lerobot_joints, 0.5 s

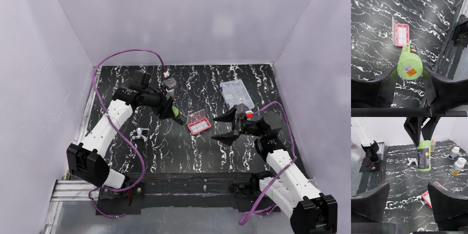R joints 10 49 26 24 -70 4, 196 -103 242, 17 99 -1, 98 -17 -2, 79. L joints -23 84 80 -47 40 20, 281 76 235, 19 -78 -59, -87 -41 26, 48. Camera -162 48 952, 50 1 -87, -1 -100 -2
{"right_j1.pos": 10.2, "right_j2.pos": 48.9, "right_j3.pos": 26.4, "right_j4.pos": 24.5, "right_j5.pos": -69.6, "right_j6.pos": 3.6, "right_grip.pos": 91, "left_j1.pos": -22.8, "left_j2.pos": 83.7, "left_j3.pos": 79.9, "left_j4.pos": -46.9, "left_j5.pos": 40.5, "left_j6.pos": 19.5, "left_grip.pos": 56}

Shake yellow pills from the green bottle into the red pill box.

{"right_j1.pos": 14.5, "right_j2.pos": 50.7, "right_j3.pos": 27.8, "right_j4.pos": 24.1, "right_j5.pos": -65.0, "right_j6.pos": 2.1, "right_grip.pos": 93, "left_j1.pos": -30.4, "left_j2.pos": 76.0, "left_j3.pos": 70.4, "left_j4.pos": -27.9, "left_j5.pos": 57.2, "left_j6.pos": 12.1, "left_grip.pos": 4}
